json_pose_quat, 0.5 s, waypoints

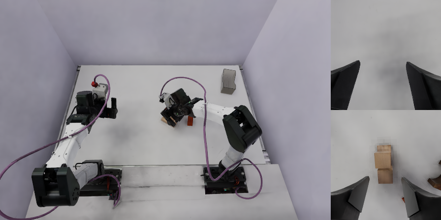R 296 -57 59, 30 45 -84, 80 -60 -3, 66. L 306 277 154, 76 -20 -61, -22 -97 5, 91. Camera -177 15 940, 51 -4 -86, -2 -100 3
{"right": {"position": [0.296, -0.057, 0.059], "rotation": [0.138, -0.861, -0.425, -0.244], "gripper": 0.066}, "left": {"position": [0.306, 0.277, 0.154], "rotation": [0.070, 0.893, -0.091, 0.434], "gripper": 0.091}}

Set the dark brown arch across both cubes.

{"right": {"position": [0.307, -0.074, 0.098], "rotation": [0.145, -0.951, -0.225, -0.156]}, "left": {"rotation": [0.070, 0.893, -0.091, 0.435]}}
